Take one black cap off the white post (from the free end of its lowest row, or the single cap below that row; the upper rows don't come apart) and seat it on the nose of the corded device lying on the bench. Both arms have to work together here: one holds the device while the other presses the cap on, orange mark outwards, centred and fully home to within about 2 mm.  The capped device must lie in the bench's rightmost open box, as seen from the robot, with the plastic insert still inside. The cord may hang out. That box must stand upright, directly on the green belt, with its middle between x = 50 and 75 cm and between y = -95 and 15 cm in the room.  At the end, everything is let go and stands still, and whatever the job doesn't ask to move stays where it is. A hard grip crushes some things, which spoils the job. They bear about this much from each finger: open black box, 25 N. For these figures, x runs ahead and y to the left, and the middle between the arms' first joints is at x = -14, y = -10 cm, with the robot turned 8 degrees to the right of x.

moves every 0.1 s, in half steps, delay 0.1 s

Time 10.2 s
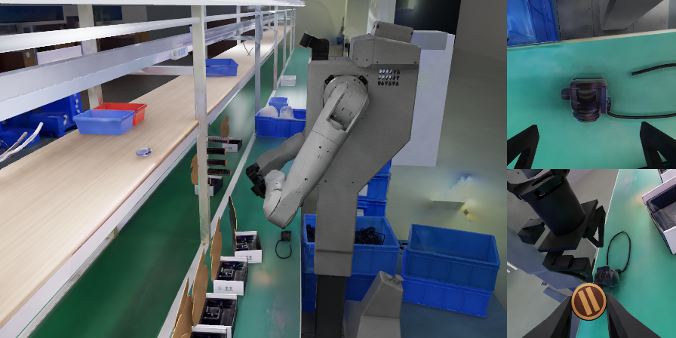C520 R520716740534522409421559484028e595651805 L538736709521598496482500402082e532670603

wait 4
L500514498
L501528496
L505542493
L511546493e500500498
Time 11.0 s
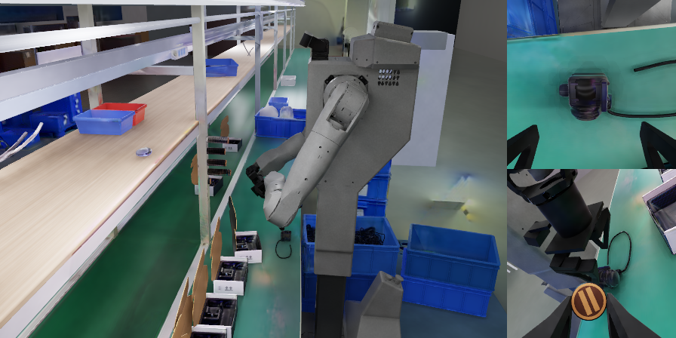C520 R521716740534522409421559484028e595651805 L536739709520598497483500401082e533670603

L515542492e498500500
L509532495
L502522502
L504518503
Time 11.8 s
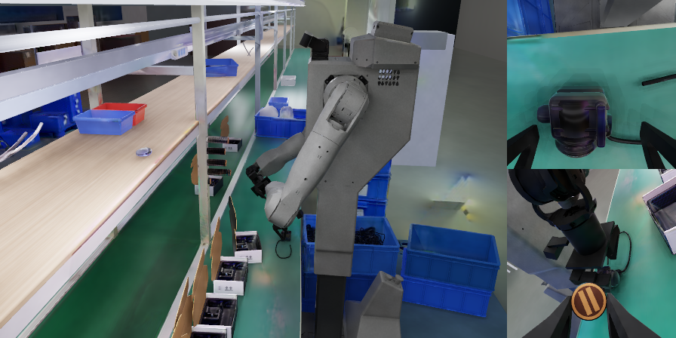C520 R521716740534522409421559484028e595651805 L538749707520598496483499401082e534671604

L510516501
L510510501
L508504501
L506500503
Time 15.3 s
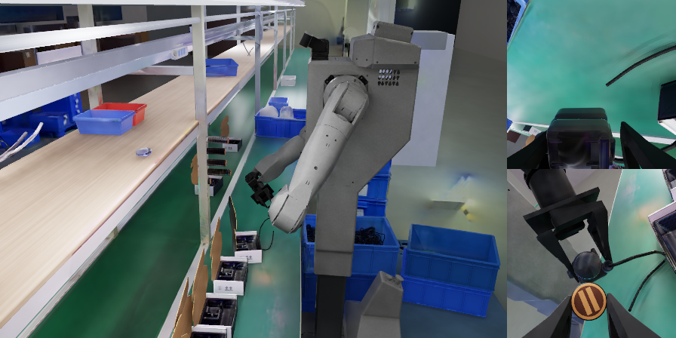C520 R521716716535520408421559483028e590653803 L528726700487578561426534441050e536654562

R509504491 L512500496
R509504495 L508500499
R509506495
R507506495
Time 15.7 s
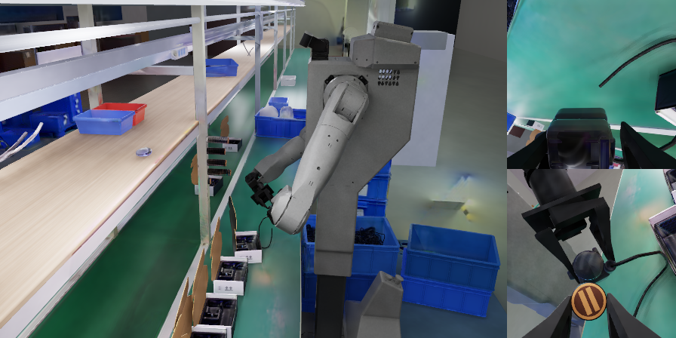C520 R521716715535520408421559483028e589653802 L528725700487577562425533443050e538654561

R507504495
R506502499
hold
hold
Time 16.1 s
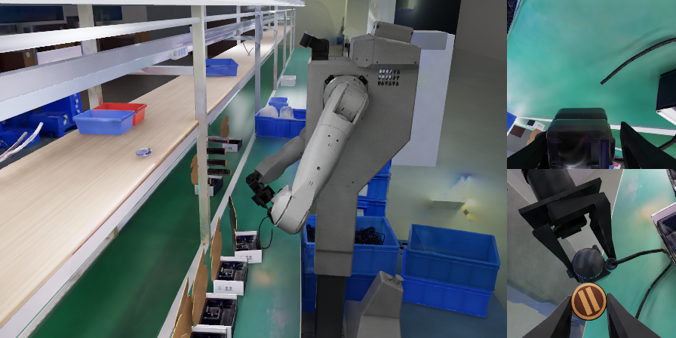C520 R522717714535521409422560483028e589653802 L528725700487577563425534443050e538654561

hold
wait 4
R499496490
R499492480
R500486470
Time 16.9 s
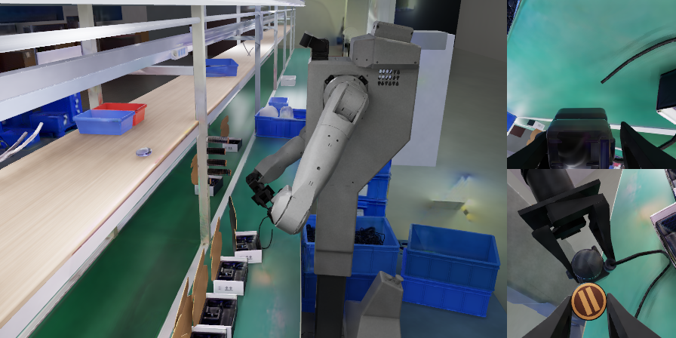C520 R522716714535521409421560483028e589653803 L528725700487577563425534443050e538654561

R500486468
R498488468
R499492476
R500494482
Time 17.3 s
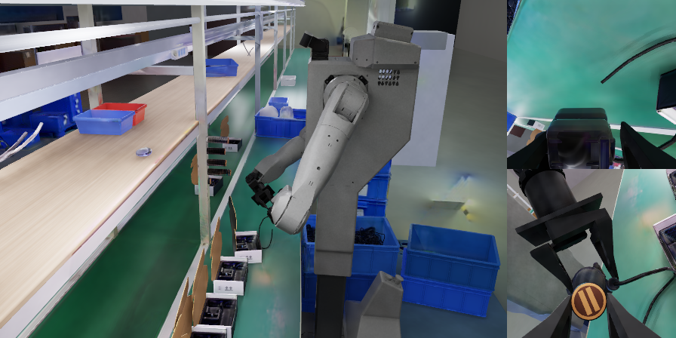C520 R522714709535521409421560484028e589653802 L528725700487577563425534443050e538654561

R502496484
R504498483
R504498481
R502498488
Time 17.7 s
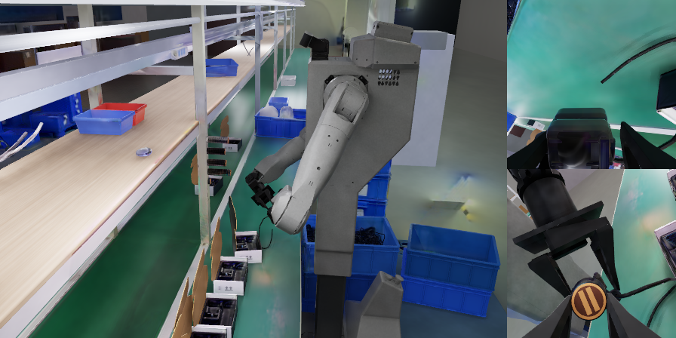C520 R521713706535521409421560484028e589654801 L528725700487577563425534443050e538654561

R505502491
R507506493
R505506495
R503504496
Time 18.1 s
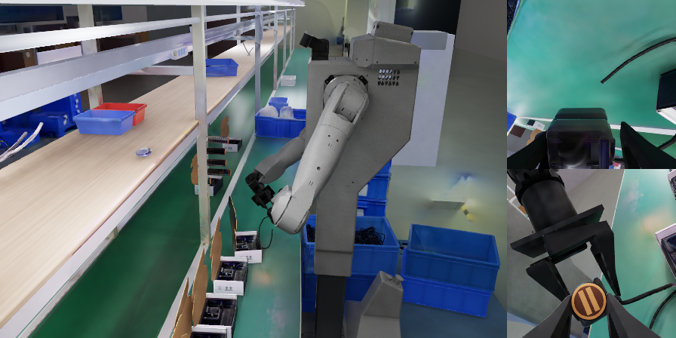C520 R522713705535521408421559483028e589654801 L528725700487577563425534443050e538654561

hold
hold
hold
hold
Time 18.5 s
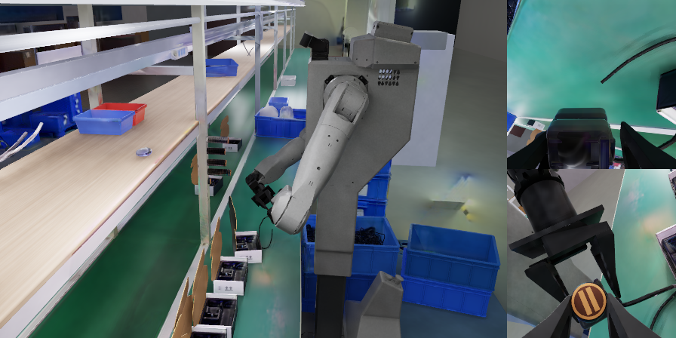C520 R522713704535521409421559483028e589655800 L528725700487577563425534443050e538654561

hold
R504504499
R510506499
R512510498
R514512496
R513512494
R511512493
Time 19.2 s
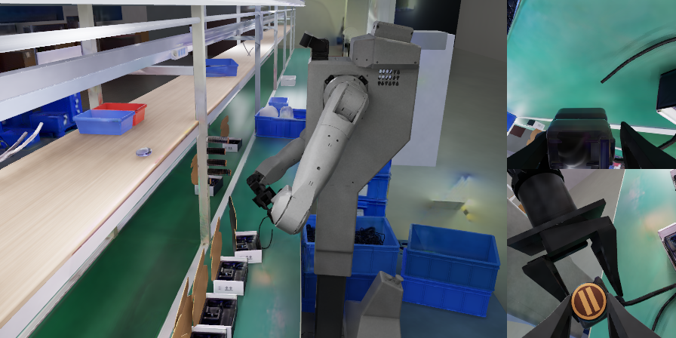C520 R523714703535521409421559483028e589655800 L528725700487577563425534443050e538654561

R511512495
R513514494
R510510497
R511512495
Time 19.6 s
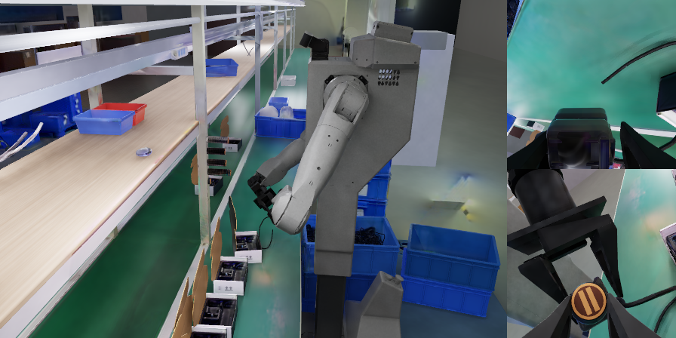C520 R524715703535520408421559483028e590655800 L529725699487577562425534443050e538654561

R513514494
R512510496
R513514494
R515516492 L496498501
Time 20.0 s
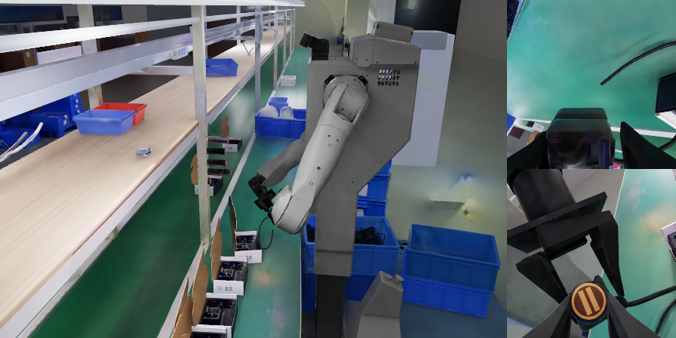C520 R525716702535520408421559483028e590656799 L529726699488577562425534443050e539654560

R515516494500500498500 L496498502
R516514496 L496496502
R514512496 L497496504
R514510496 L497496504
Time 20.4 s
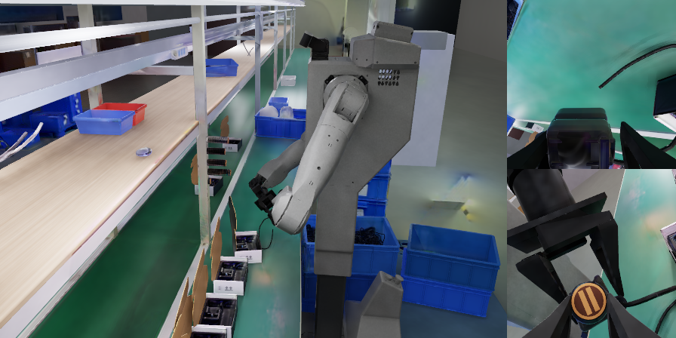C520 R525717702534520408421558483028e590656799 L529726698488578562425534443050e539654560

R514510498 L497496504
R514510496 L497496504
R514510496 L497496504
R514510498 L497496504
R514510496 L499496504
R510506499 L498496502
R506502501 L498498502
R502498504
R501496506 Le518508500
R503500506502498498516 Le518508498
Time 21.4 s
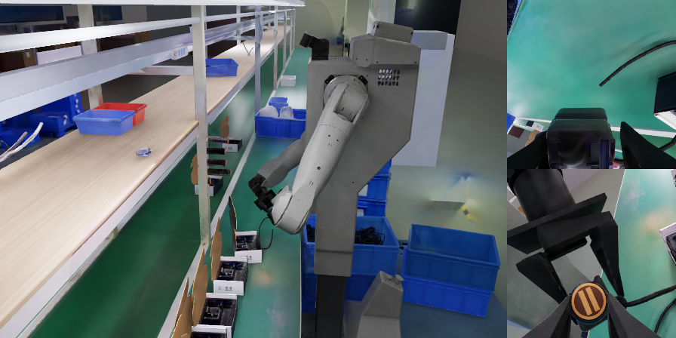C520 R524716702534520408421558483028e590656799 L528725699487577562425534443050e539654560

R508504503502498498516 L508504497
R512506498502498498511 L511508495
R504502501 L511514489496502497490
L509512489
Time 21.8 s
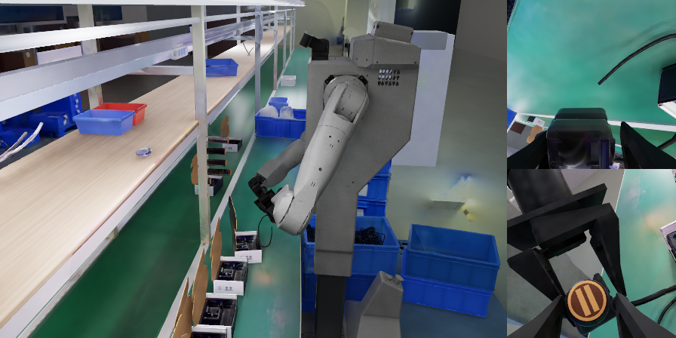C520 R525717702534520408421559483042e590656799 L527724701486576564425534443050e540655561

L507510491
R499498508 L503508494
R496496513 L501504496
R489494526
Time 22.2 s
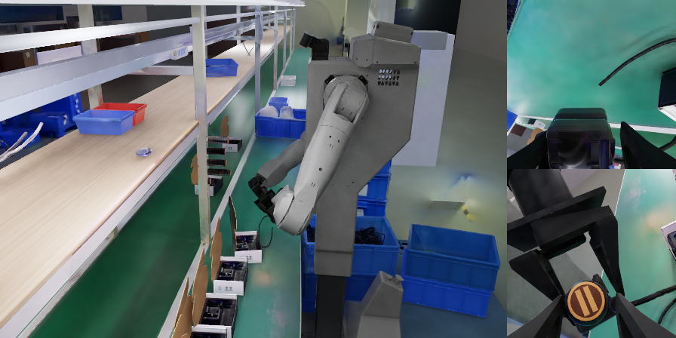C520 R525717702535520408421559483042e590656799 L528724700487576563425534443050e540655561

R483494538502500502500
R472502548508500513500 L491502493496492497490
R464506549513502523500 L486504486491486493490e518508500
R453512540521502538495 L472510469482474488490e524512501
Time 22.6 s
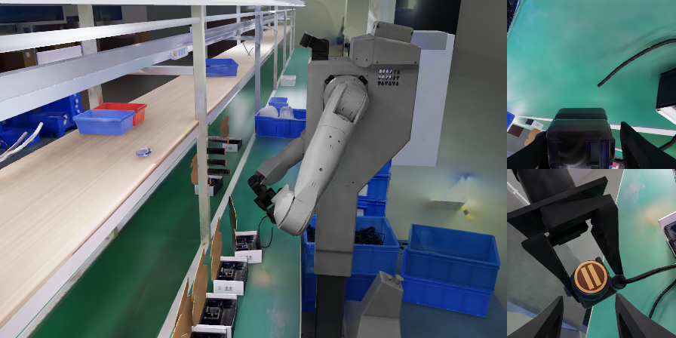C520 R524717708535524409420557484042e590654802 L527724699487578561428535440050e541655561

R450518533528502549495 L467512460478464483490
R450520522529500555492 L461514450473454477490
R450522520529498555500 L453512446469448476490
R456520520526498549500 L447512448469446476490
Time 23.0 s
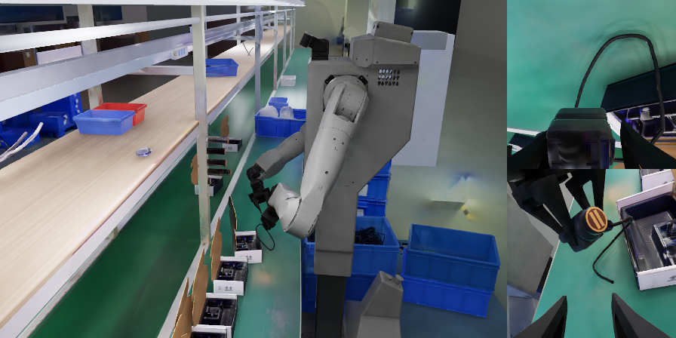C520 R515722714523548415406534493036e590650806 L520727690483588545447530420050e545657561

R460514515524500543500 L448514452471446476490
R473510511516500530500e511496505 L447520450471450478490
R485506506508500519500e510500501 L449524450471452478490
R490500503503500510500 L454524457476462483490
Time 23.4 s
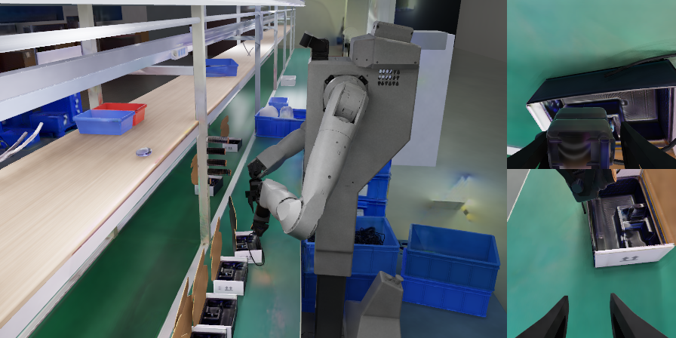C520 R505725718505567426400503497034e590647808 L507731677488598514491513401050e545661566

R504502498 L459524467482468486490
R504500498 L473518477487480492490
L482510486491486493490
L492504497498494496490
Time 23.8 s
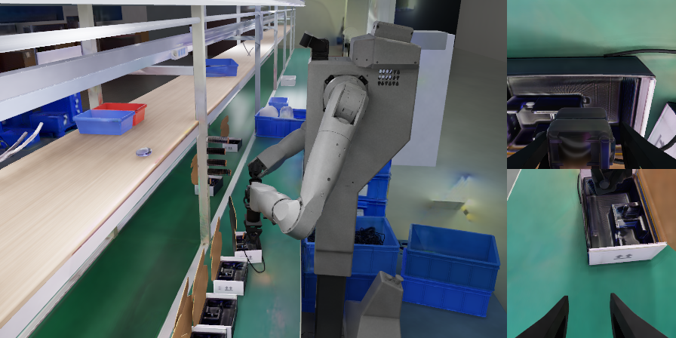C520 R505726718503568427400501497034e591647808 L501736670496600500511501401050e543663571

L496500501
L496498501
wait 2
L502502498
L503506494498502500490
L503508494
L507512493498504500490
L509514493
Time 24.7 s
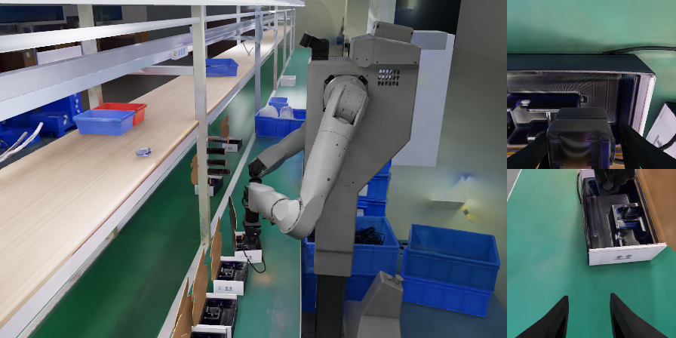C520 R505726718503568426400500497034e591647808 L500736670496600500513500401050e543663571

L509514491
L507514491
L505516491
L505516493
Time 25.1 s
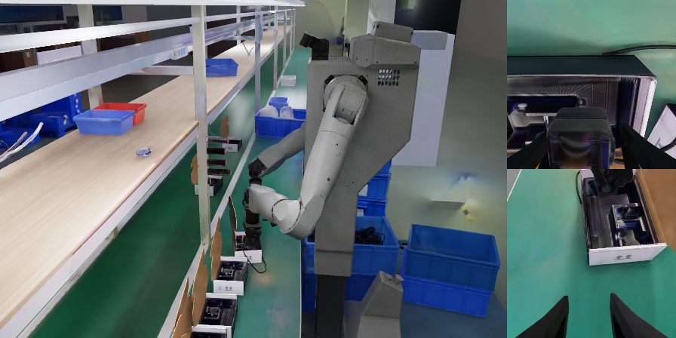C520 R505726718503568426400500497034e591647808 L500738669496600500512500401050e543663571

L507516495
L507518495
L508516497
L508516497
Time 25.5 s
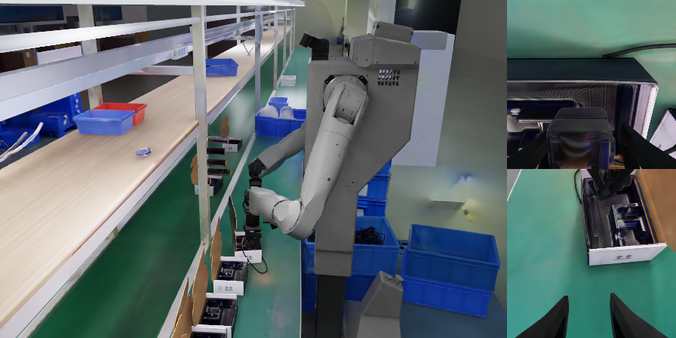C520 R505726718503568426400500497034e591647808 L500740669496600500512500401050e544663571

L510516499
L510516497
L510516497
L512518498
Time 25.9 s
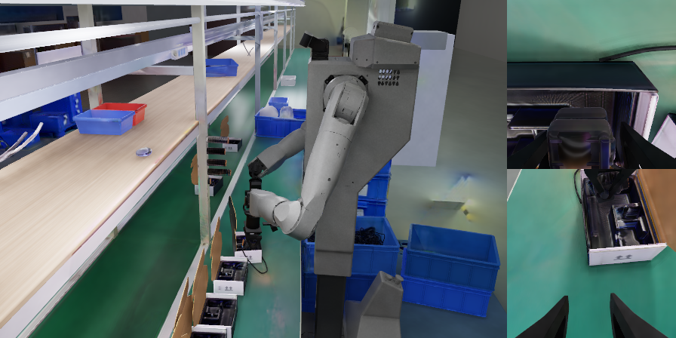C520 R505726718503568426400500497034e591647808 L501742668495600500512500401050e545663571

L512516498
L512518498
L510520501
L510518501
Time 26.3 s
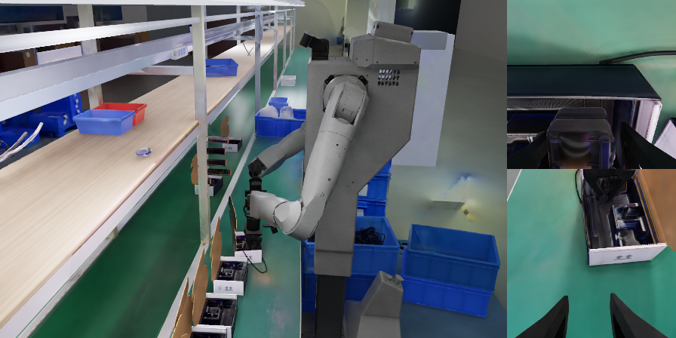C520 R505726718503568426400500497034e591647808 L501745667495600499512500401050e545664571

L510518501
L510520501
L510520501
L512520500
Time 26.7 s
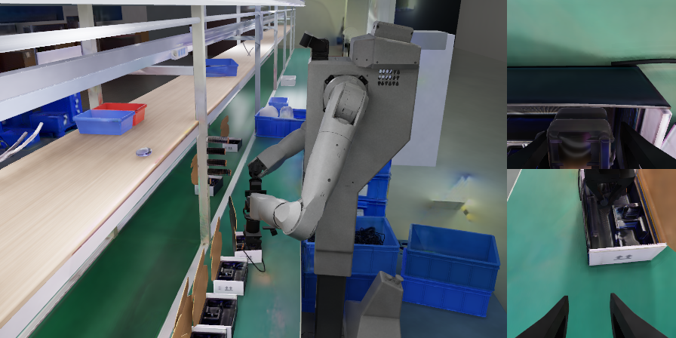C520 R505726718503568426400500497034e591647808 L500747667494600499512500401050e545664572

L512520502
L514520502
L514522500
L512520498
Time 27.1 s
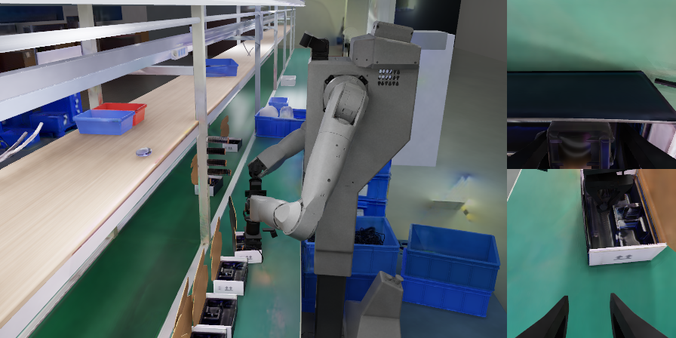C520 R505726718503568426400500497034e591647808 L500749668495600500512500401050e545665572

L500500500500500500490
L500500500
hold
L504504499
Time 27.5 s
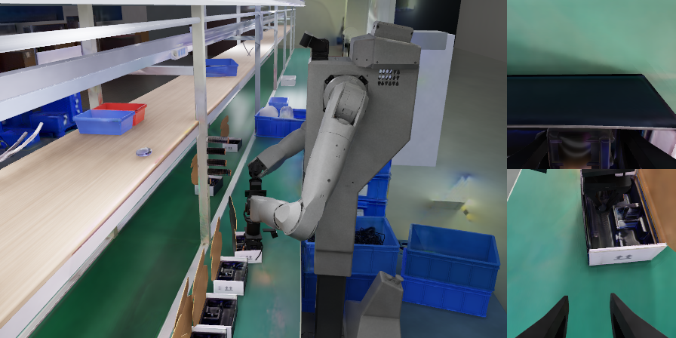C520 R505726718503568426400500497034e591647808 L501750668495600499512500401050e545665573

L504504499
L502504504
L501502508
L501502508500500500514
L501502508500500500507
L503504506500500500506
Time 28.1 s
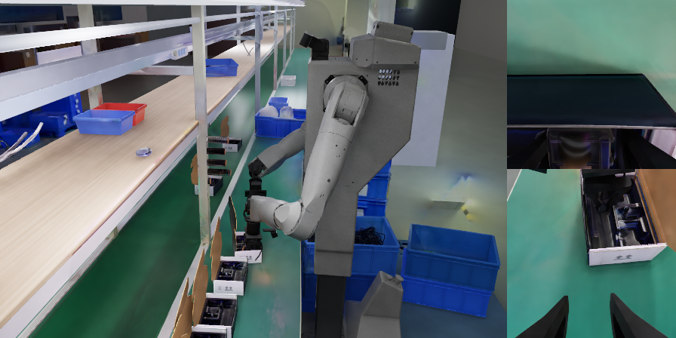C520 R505726718503568426400500497034e591647808 L501750668495600499512500401050e545665573

L504502501
L504502501
hold
L502494502
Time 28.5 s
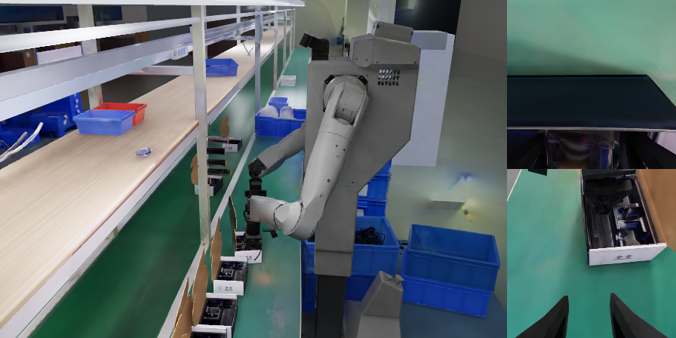C520 R505726718503568426400500497034e591647808 L501750669495600499512500401057e545665573

L502486502
L502468500
L500452498
L505434493
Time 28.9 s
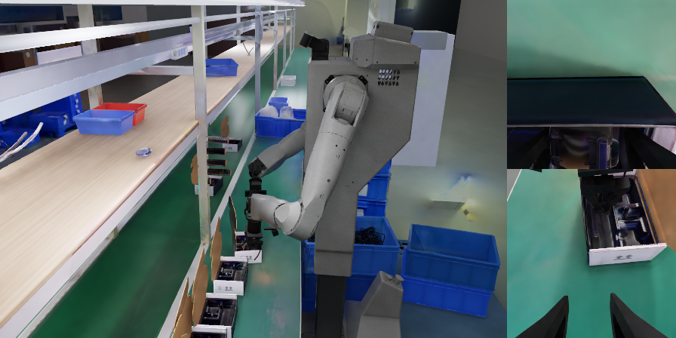C520 R505726718503568426400500497034e591647808 L502748669495600498511499401057e545665574

L504424481
L517422462
L531426444
R501502490502500500500 L544438418
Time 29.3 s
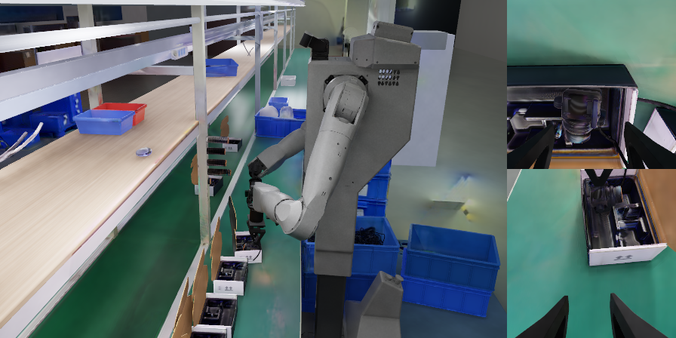C520 R505726718503568426400500497034e591647808 L504735668495600500511501401057e545662568

R502504482504498499500 L550448401
R505510457508496501500 L552464385
R506512435512494500500 L544472384
R503506447506496501500 L528482416
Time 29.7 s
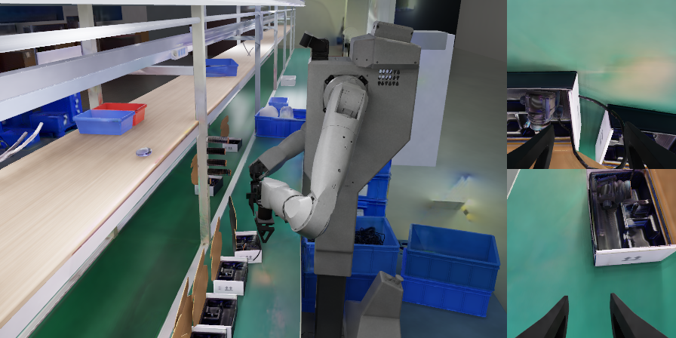C520 R508729714505571430400502495034e590649806 L513723650495600500511501401057e551650550

R496502436508496503500 L526484420e532440437
R498514424517496504500 L526482422
R501518413519494504500 L528486436
R503508399510492503500 L521492441
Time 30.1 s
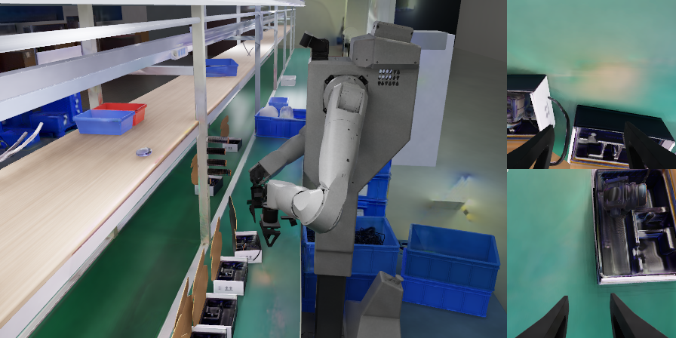C520 R508732705506578437400501492034e587654801 L518720639495600501512502401057e556640539

R498504434508496503500 L508496471
R491500461506498501500 L501496494
R493500489 L498496500
R494500497 L498496500
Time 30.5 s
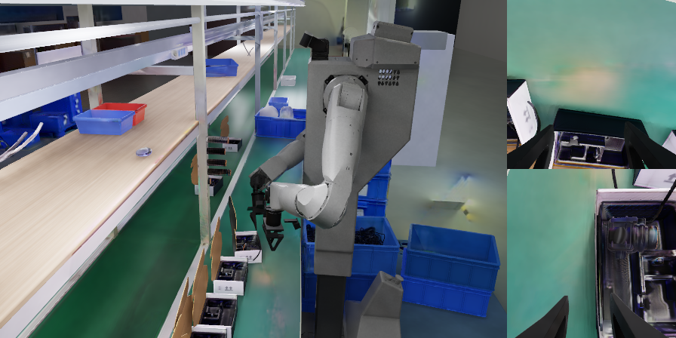C520 R509733689507581442401500488034e582660793 L521720631495600498512499401057e559634534

L498496500
L498496500
hold
hold
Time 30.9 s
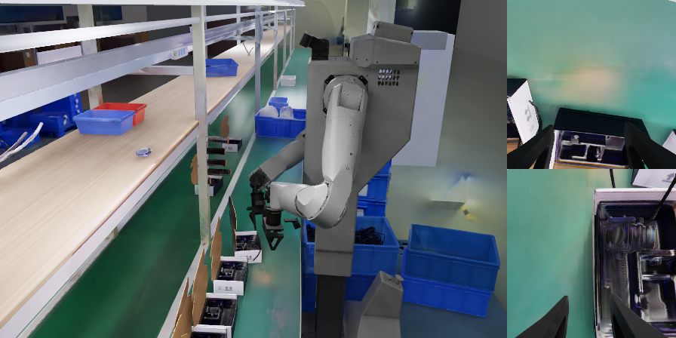C520 R509733689507581442401500488034e581660793 L520720631495600499512499401057e559634534

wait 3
R495512495
R491526489
R491538477500500502500
R494538470
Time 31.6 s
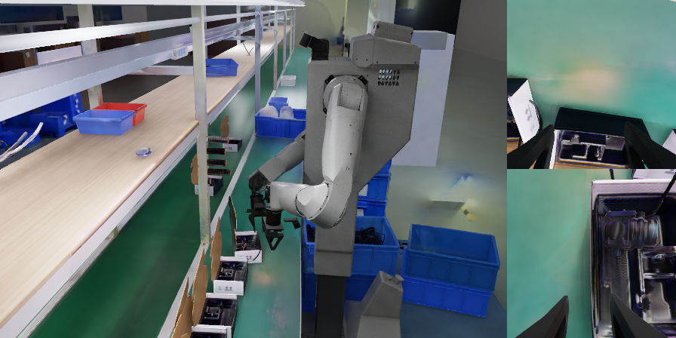C520 R508736689508582443401501488034e581661791 L520720631495600499512499401057e559634534

R497528474
R497522478500500500486
R498520484500500502486
R498520486500500502492
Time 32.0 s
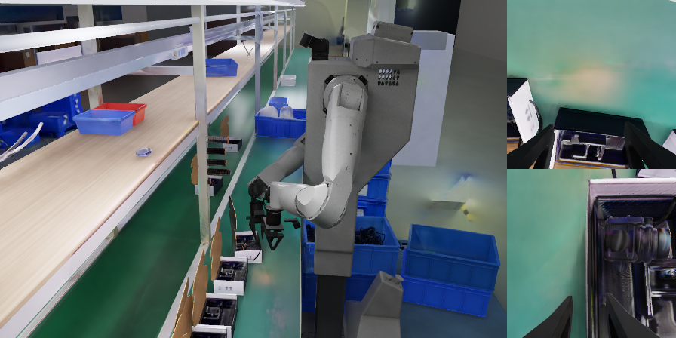C520 R508742684507582444401501488023e579665786 L520720631495600499512499401057e559634534

R502516486
R500512486
R500510488
R501512490
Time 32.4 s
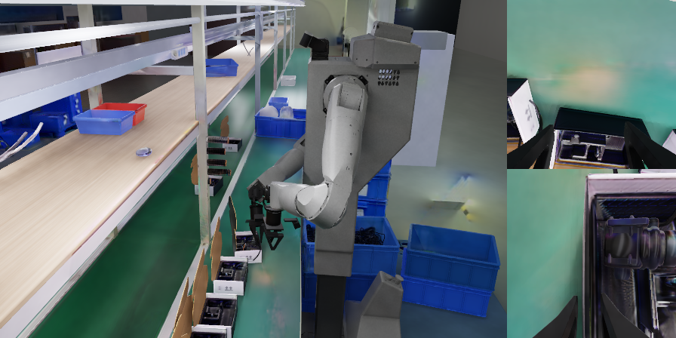C520 R508745682507583444401501488019e579666784 L520720631495600499512499401057e559634534

R501512490
R501510490
R499504492498500500486
R499500496498500500486
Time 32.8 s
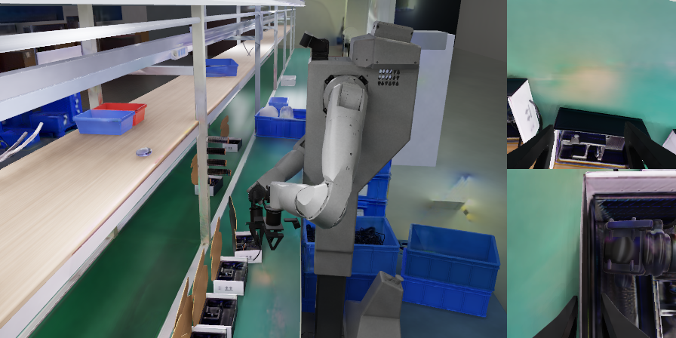C520 R508747681507583444401501488015e578667782 L520720631495600499512499401057e559634534

R500500498498500500494
hold
hold
hold
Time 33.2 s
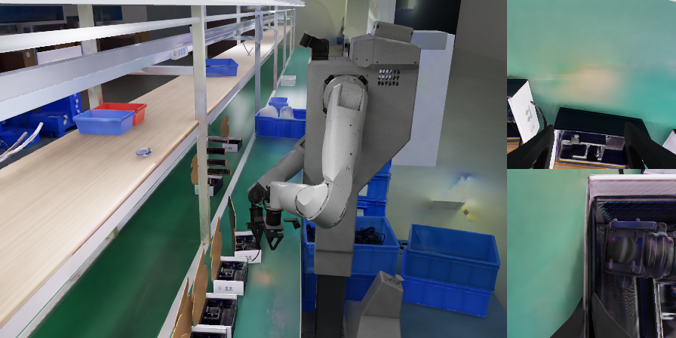C520 R508747681507582444401500487004e578667782 L520720631495600499512499401057e559634534

hold
R498500500500500502507
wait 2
R498496500
R498492500
R499486508
R500480514500502500500
R500474532500504500500
R500470544
R500476564498506500500
